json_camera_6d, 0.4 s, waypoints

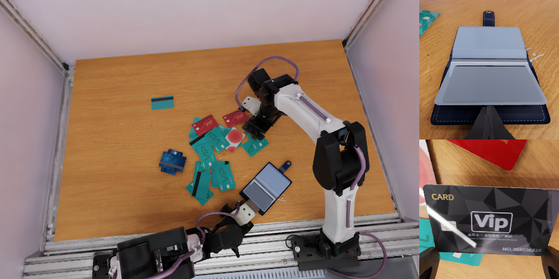R 181 -41 890, 2 38 92, 64 -72 28, 84. L 129 210 824, 66 -45 61, 70 66 -27, 0. Camera 864, -2 -34 -94
{"right": {"position": [0.181, -0.041, 0.890], "rotation": [-0.770, -0.584, 0.257, 0.638, -0.716, 0.285], "gripper": 0.084}, "left": {"position": [0.129, 0.210, 0.824], "rotation": [0.283, -0.601, -0.748, 0.698, 0.663, -0.269], "gripper": 0.000}}

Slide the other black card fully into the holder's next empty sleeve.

{"right": {"position": [0.182, -0.050, 0.873], "rotation": [-0.770, -0.593, 0.233, 0.637, -0.725, 0.261], "gripper": 0.081}, "left": {"position": [0.126, 0.217, 0.834], "rotation": [0.315, -0.604, -0.732, 0.694, 0.673, -0.256], "gripper": 0.000}}
